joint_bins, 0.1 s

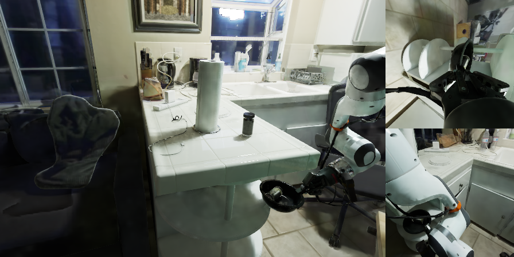R joints -34 53 -26 -117 81 98 -80, 376 -274 -240, 59 64 -49, 34 36 87, 8. Camera 295 575 341, 58 -72 -38, -78 -63 1

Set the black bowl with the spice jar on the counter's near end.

126 126 125 128 126 127 129 1
